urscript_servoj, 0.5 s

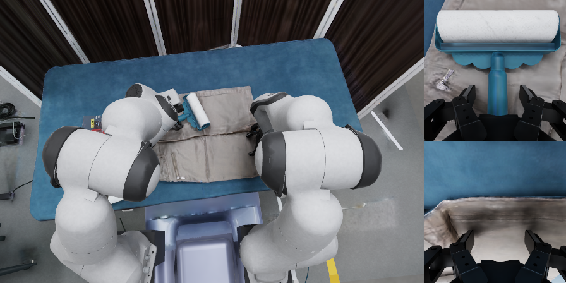R joints 8 16 -13 -148 61 143 -18, 390 -229 18, -1 48 -88, -100 -3 -1, 70. L joints -34 24 14 -131 -64 157 60, 515 72 33, 13 -32 -94, -93 -38 0, 62. Camera 39 -47 1116, 32 -2 -95, -5 -100 1
servoj([0.1329, 0.2718, -0.2278, -2.5867, 1.0691, 2.4913, -0.3224]) # right
rq_move(44) # right
servoj([-0.5918, 0.4274, 0.2450, -2.2925, -1.1109, 2.7480, 1.0545]) # left
rq_move(69) # left

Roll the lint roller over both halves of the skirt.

servoj([0.1326, 0.2968, -0.2268, -2.5776, 1.0691, 2.4993, -0.3285]) # right
servoj([-0.5918, 0.4274, 0.2443, -2.2930, -1.1109, 2.7489, 1.0545]) # left
rq_move(201) # left
